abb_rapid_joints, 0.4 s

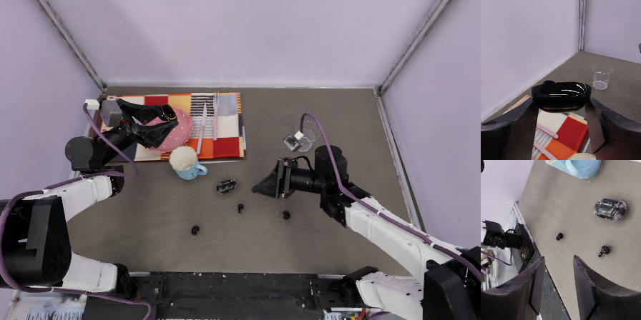R joints 22 77 36 14 -46 33, 254 -55 163, 29 90 -32, 47 -43 -77, 34. L joints 3 93 40 81 56 -23, 397 183 282, 55 -80 25, -82 -57 -2, 54. Camera 12 -10 801, 45 1 -89, 1 -100 0
T_ROB_R: MoveAbsJ [22.2,76.9,35.5,13.8,-45.8,32.9], vmax, fine, tool0;
T_ROB_R: g_MoveTo 34.1;
T_ROB_L: MoveAbsJ [3.4,92.9,40.3,81.2,56.1,-22.9], vmax, fine, tool0;
T_ROB_L: g_MoveTo 53.7;

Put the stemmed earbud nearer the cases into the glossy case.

T_ROB_R: MoveAbsJ [29.6,83.1,48.2,-11.4,-29.8,31.4], vmax, fine, tool0;
T_ROB_R: g_MoveTo 34.3;
T_ROB_L: MoveAbsJ [3.9,94.6,41.6,79.8,55.8,-22.4], vmax, fine, tool0;
T_ROB_L: g_MoveTo 34.7;
